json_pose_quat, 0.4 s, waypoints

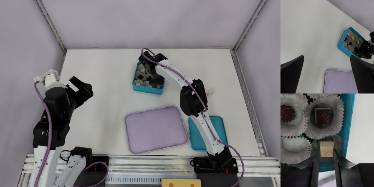R 425 -48 49, 30 -21 -93, -16 -97 17, 24. L 231 290 311, 92 10 -37, 27 -85 46, 86. Camera -160 18 965, 50 3 -86, 2 -100 -3
{"right": {"position": [0.425, -0.048, 0.049], "rotation": [0.096, 0.980, -0.064, 0.162], "gripper": 0.024}, "left": {"position": [0.231, 0.290, 0.311], "rotation": [0.114, 0.789, 0.252, 0.549], "gripper": 0.086}}

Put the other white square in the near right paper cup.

{"right": {"position": [0.427, -0.043, 0.045], "rotation": [0.080, 0.982, -0.067, 0.160], "gripper": 0.014}, "left": {"position": [0.231, 0.290, 0.312]}}
